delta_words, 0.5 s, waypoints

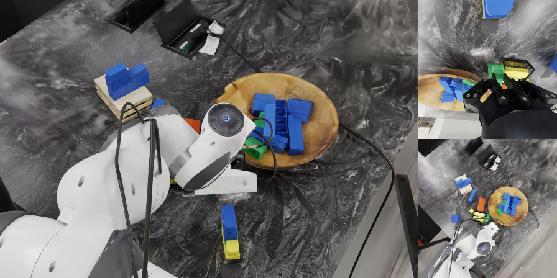R 14 972 718, -5 93 36, -100 -3 -6, 26. Camera 1070, 0 77 64, 100 0 0

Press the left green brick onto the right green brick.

R right 11 up 6 away 4 tipaway 2 ccw 1 tipright 1 close 26
